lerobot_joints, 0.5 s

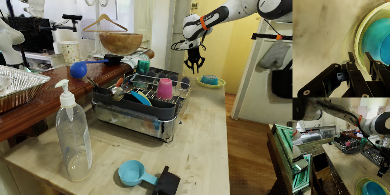R joints -43 48 5 -67 -17 107 -141, 523 -499 78, -24 -8 -97, -92 -29 26, 20. Camera 388 611 396, 36 -82 -44, -91 -42 4
{"j1.pos": -42.7, "j2.pos": 48.5, "j3.pos": 4.9, "j4.pos": -67.4, "j5.pos": -16.6, "j6.pos": 107.2, "j7.pos": -140.5, "grip.pos": 23}

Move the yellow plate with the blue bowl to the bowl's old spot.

{"j1.pos": -44.0, "j2.pos": 49.8, "j3.pos": 4.9, "j4.pos": -70.2, "j5.pos": -17.2, "j6.pos": 111.1, "j7.pos": -141.1, "grip.pos": 23}
